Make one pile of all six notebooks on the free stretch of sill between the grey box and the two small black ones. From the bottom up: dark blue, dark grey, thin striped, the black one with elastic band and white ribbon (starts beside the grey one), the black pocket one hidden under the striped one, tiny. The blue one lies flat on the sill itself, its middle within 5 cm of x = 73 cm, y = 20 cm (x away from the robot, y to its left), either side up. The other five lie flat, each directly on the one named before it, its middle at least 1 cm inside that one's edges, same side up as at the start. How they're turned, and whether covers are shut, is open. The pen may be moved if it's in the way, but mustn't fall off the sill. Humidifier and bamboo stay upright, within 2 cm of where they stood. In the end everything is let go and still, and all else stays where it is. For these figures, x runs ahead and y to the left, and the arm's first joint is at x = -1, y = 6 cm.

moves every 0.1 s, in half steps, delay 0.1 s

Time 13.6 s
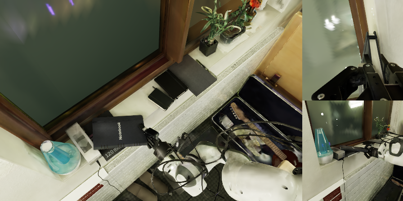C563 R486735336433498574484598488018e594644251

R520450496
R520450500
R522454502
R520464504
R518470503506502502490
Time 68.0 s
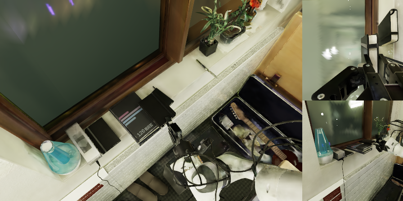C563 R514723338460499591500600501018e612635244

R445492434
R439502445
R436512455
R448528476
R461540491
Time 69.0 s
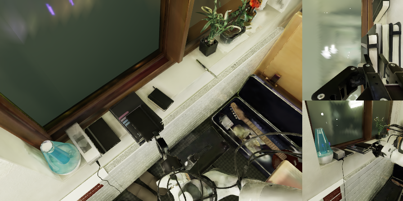C563 R502727327460499592502600502018e604637242

R494500498
hold
hold
R502502502500500500515
R502500502502500500515
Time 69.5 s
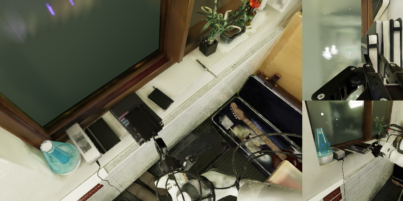C563 R501727327460499592500600501018e603638242

R502500502502500500515
R502502502500498500509
R502504500
R502504500
R500504498
R500504498
R500504498
R500504498
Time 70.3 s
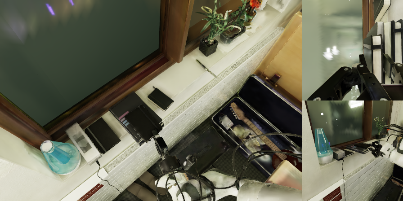C563 R502727327460498592500600502033e603638242

R502504498
R513510489498500498540
R526514480498500498540
R530540479498500498540
R533562483498500500540
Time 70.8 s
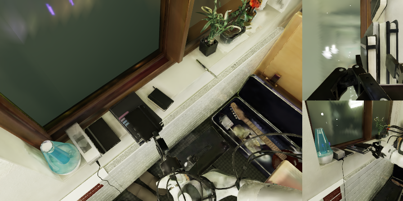C563 R503730325459500591501600500052e602638242

R525552490500502502535
R516550497504502502527
R506546502506502502518
R502528502506500502509
R498514502
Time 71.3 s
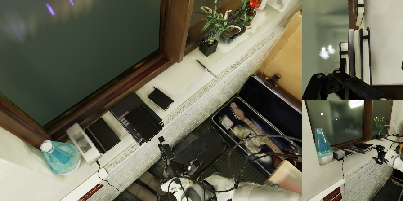C563 R507741324459502591502600498088e598640243

R496498502
R496490502
R496486502
R496486502
R485488513
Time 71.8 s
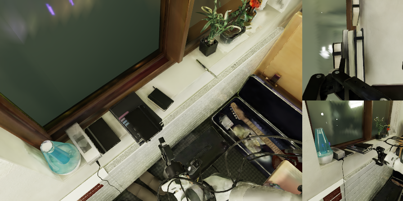C563 R508742324459501591501600500088e596641243

R474490524
R467492533
R467496541
R468502545
R468504545
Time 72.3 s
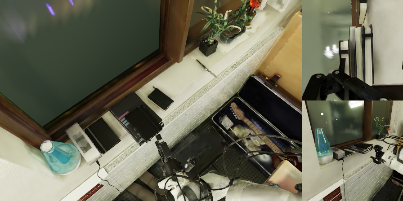C563 R503739328459497591499600502088e595642244

R475508534496502496500
R475510532496500494500
R476510530496500494500
R476510530496500494500
R482510526496500494500
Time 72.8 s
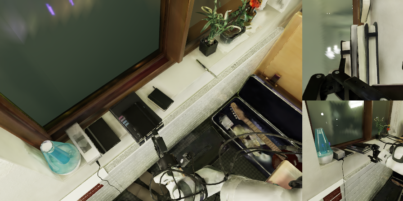C563 R500738333459497591498600502088e592644245

R482510524496500494500
R484510523497500492500
R482510524497500492500
R482510526497500492500
R484510521495500492500
